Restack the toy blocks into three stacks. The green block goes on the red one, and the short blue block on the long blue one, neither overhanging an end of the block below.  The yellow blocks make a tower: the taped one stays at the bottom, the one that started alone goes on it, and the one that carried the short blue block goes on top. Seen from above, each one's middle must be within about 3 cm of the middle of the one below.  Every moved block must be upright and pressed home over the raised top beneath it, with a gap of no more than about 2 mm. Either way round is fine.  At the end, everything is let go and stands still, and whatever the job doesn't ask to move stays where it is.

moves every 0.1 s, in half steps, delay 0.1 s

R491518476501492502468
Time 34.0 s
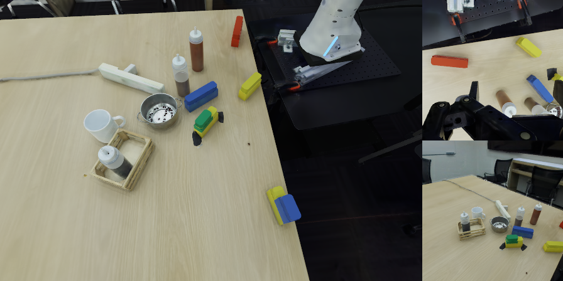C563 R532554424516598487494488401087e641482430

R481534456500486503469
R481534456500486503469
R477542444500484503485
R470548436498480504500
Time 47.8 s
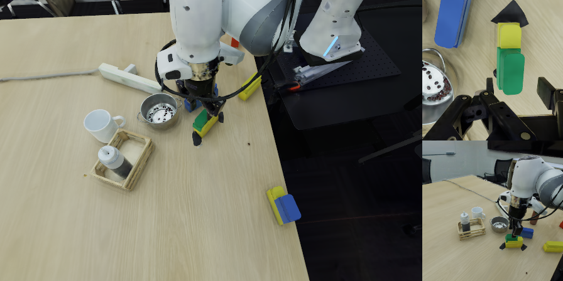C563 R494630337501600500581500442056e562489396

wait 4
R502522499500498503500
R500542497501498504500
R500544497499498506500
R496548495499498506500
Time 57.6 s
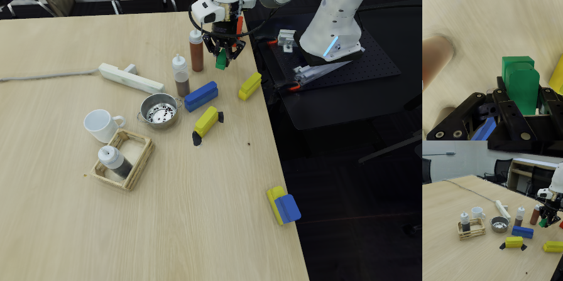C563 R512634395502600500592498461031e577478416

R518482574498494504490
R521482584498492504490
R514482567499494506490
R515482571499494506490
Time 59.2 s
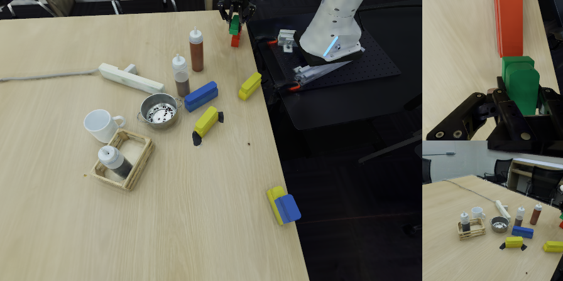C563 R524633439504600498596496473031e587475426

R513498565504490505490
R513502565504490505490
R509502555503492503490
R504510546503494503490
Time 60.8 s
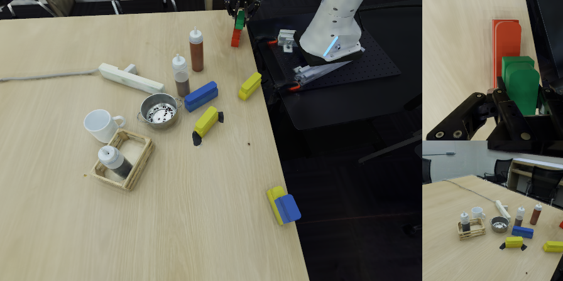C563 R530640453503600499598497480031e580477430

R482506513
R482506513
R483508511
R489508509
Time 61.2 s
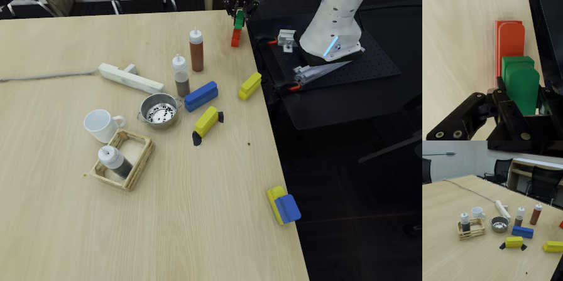C563 R529640454502600500598498480031e579477431

R494506505
hold
hold
R500496497
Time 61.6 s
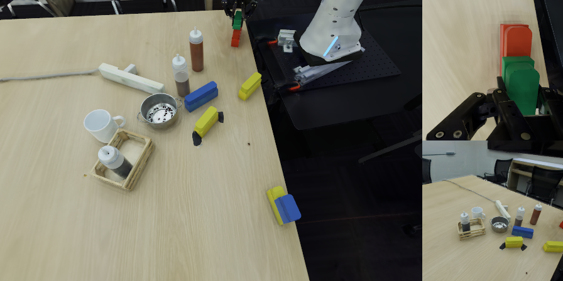C563 R528641455503600500598497480031e576478431

R500496497
R500496497
R502496499
R502496499
R502496499
R502496499
R502496499
R503496500
R505496503
R505498503
R504500502
R504502499
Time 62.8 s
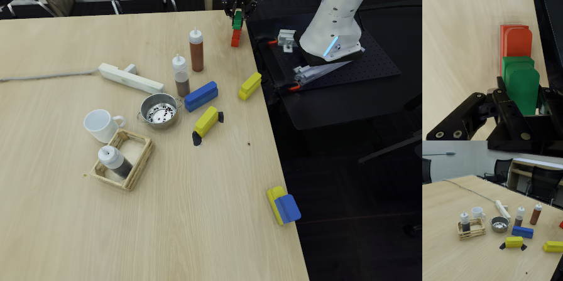C563 R528641455502600500598498480031e576478431

R504506499
R504510499
R504514499
R507520499
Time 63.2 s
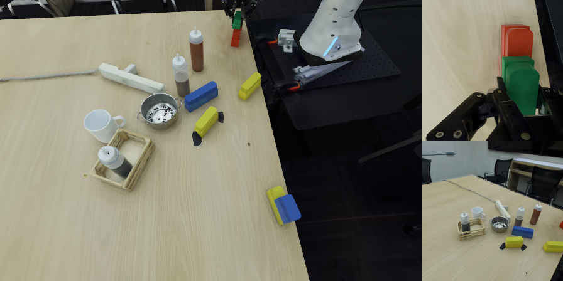C563 R527641455501600500598499480031e576478431

R509524498
R510530499
R512532498
R513536500
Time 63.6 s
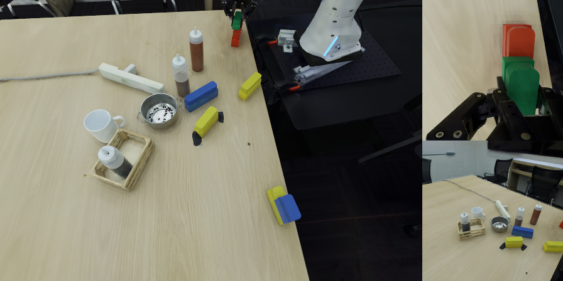C563 R527642455500600499598500480031e575478431

R513540500
R513546500
R514550498501498494490
R514556498499498493490
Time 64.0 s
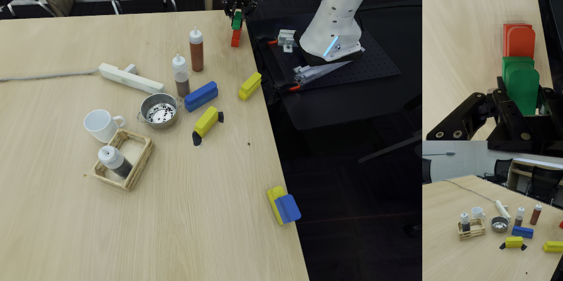C563 R527642455499600499598501479031e575478432

R514560498501498492490
R516566497501498492490
R516570497501498492490
R516570497499498490490
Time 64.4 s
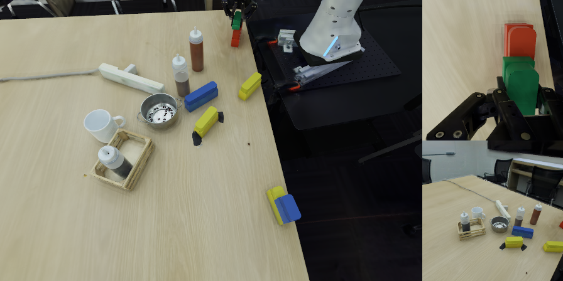C563 R527642455497600500598503480031e575479432

R516570497501498489490
R516570497501498489490
R516570497501498489490
R514558498501498489515
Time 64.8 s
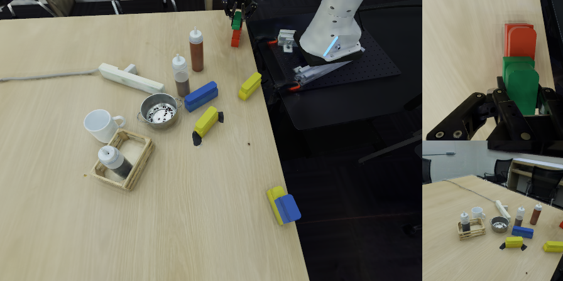C563 R527642455497600500598503480031e575479432

R514546498501498489515
R514516498501498489515
R512482498501498489509
R504430486499508493510
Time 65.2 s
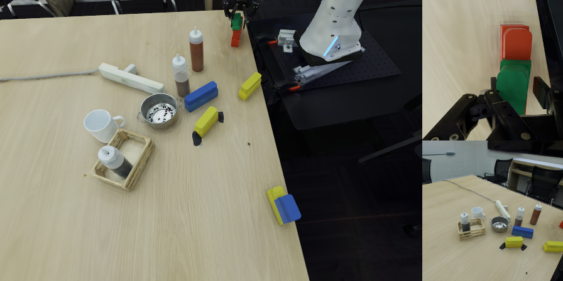C563 R529643455499600500598500481046e575479432

R500384466499520496510
R501382436497524500509
R509394414498522504500
R522422398500520503500
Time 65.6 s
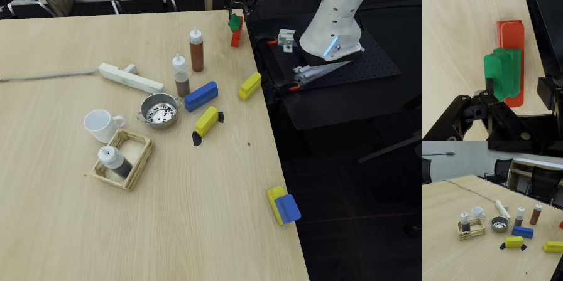C563 R526630451502600500596498472056e590475429

R527454417500514500500e610494491
R529476416502514499500e577498495
R526490416502516499500
R525496406500518497500
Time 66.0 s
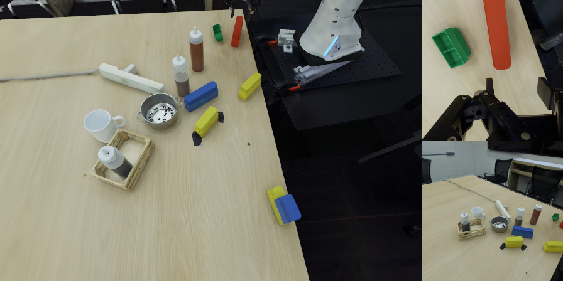C563 R528625439500600499594499465056e603473427

R521496422503514497500
R519496419502514499500
R516496413500518500500
R519498401500520500500
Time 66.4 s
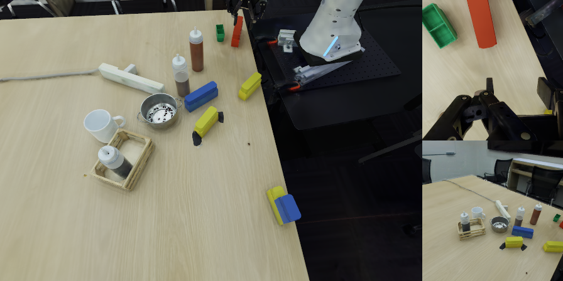C563 R530626427502600500591498459056e604473426

R520498418498516501500
R523500415498516501500e511502525
R525500414500520503500e505502535
R526502403500520503500
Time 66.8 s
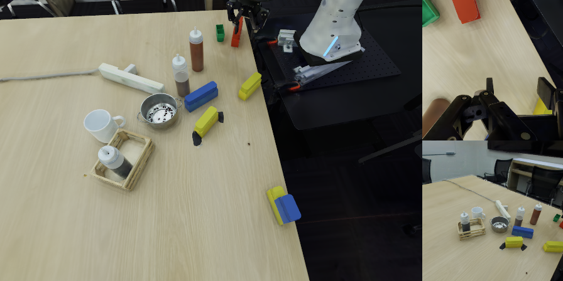C563 R530626415502600500588498452056e603473426

R523500421500516503500
R520502421500514503500
R520504421500516503500
R519508414500518503500
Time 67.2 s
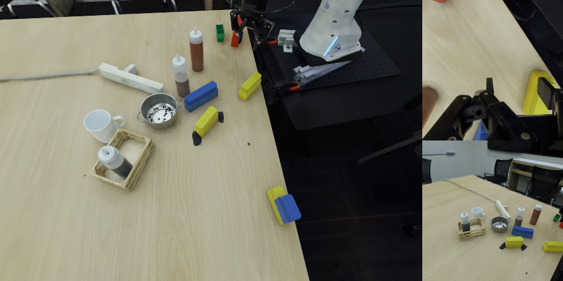C563 R532626403501600499584498445056e602473429

R516508429501516502500
R515520425501516502500
R514528426502518499500
R511536426503518497500
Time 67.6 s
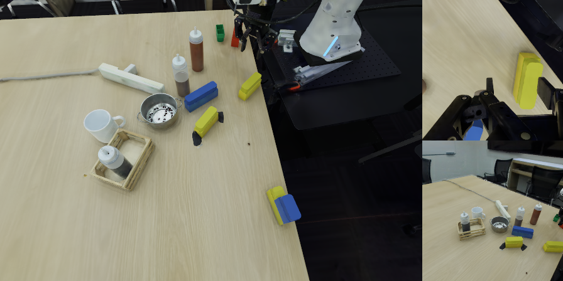C563 R534626391499600498580499440056e600473427

R509534443505514496500
R501538452506512498500
R496540461504512499500
R496540464503512497500
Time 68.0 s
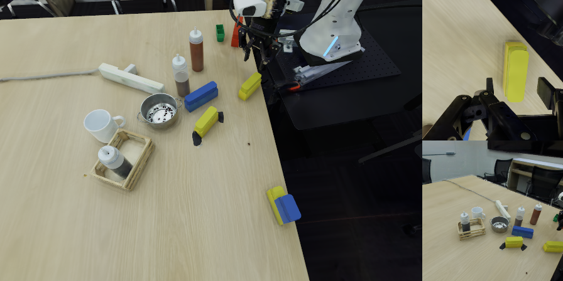C563 R536629384499600498577500436056e596473421

R497540469503510497500
R497536471503508497500
R496528477504506499500
R497528481504506499500
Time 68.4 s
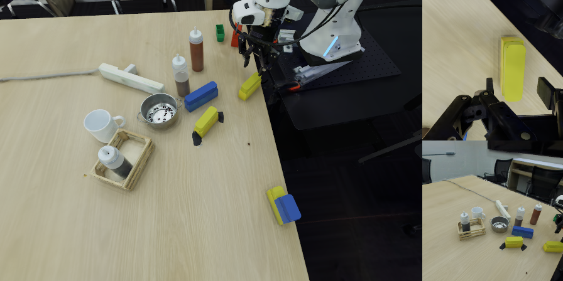C563 R536633382499600498575499434056e591474417

R499528483503506497500
R500530484503504497500
R500534484
R498530488
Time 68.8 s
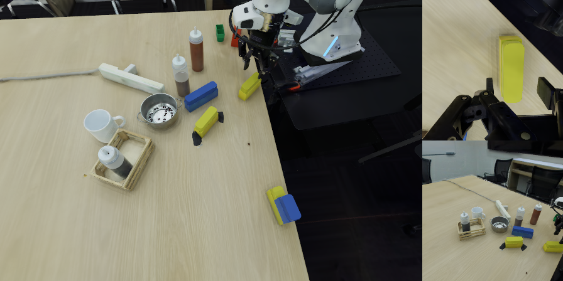C563 R536635380500600498574499432056e588475414

R497524490
R496520493
R495514491
R496514493
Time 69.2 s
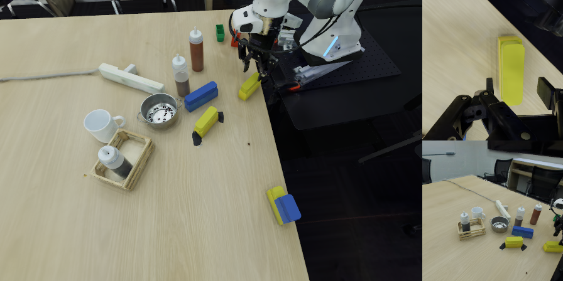C563 R536636380500600499573499432056e586475412

R498512491
R498512494
R497510497
R497508500
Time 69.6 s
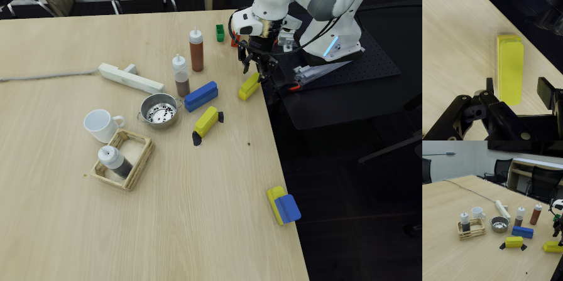C563 R536638379500600499574499433056e585476410

R498504501
hold
R498496501
R500494500
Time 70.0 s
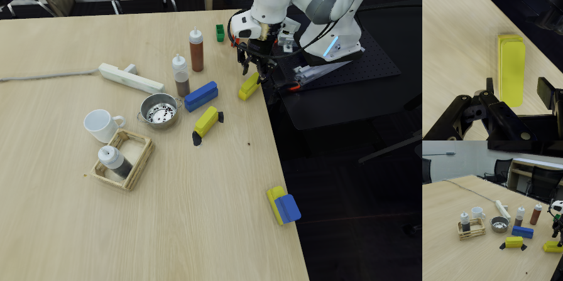C563 R536639379501600500574500433056e584476409

R500494500
R503494500
R503496500
R503496500
R503496500
R503496500
R504520499
R503540497500498500500
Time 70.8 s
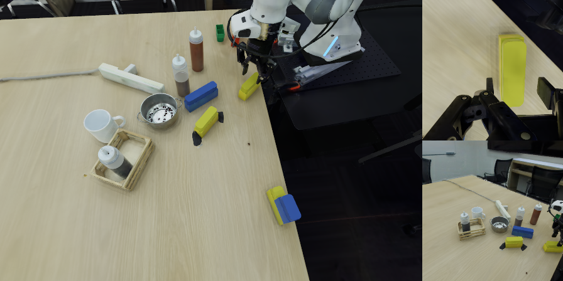C563 R535639379500600500573499432056e583477408

R504544499
R505558503503494500500
R501562507
R496560508
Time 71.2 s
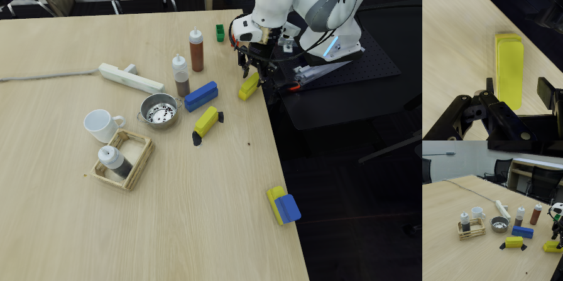C563 R536643378499600499574500433056e580479404

R495554507
R494542502
R494536499
R496534498
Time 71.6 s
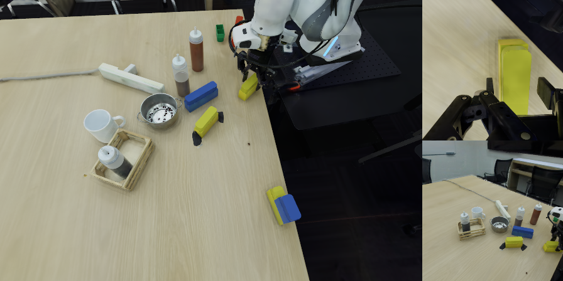C563 R536648379499600500574501433056e574482401

R497534500
R498534501
R500534503
R501532502
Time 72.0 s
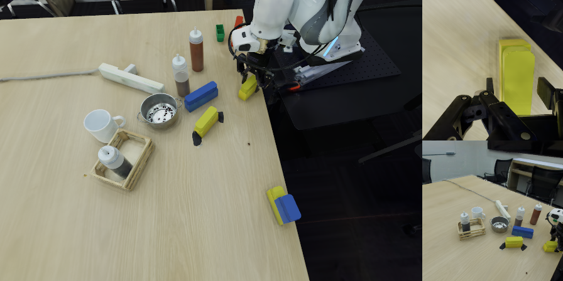C563 R536650379499600500574501433056e571483399

R500528500
R500522500
R499518498
R499516498
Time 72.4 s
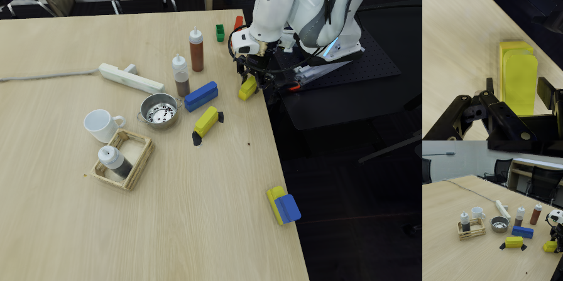C563 R536651379499600500574501433056e569485398

R500516500
R500516500
R498512501
R500508500
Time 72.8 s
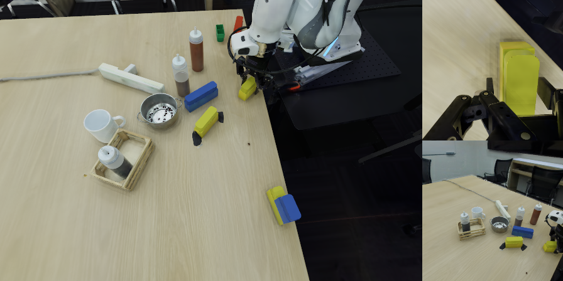C563 R536653379500600500575500434056e567486398

hold
hold
R500496500
R500494500
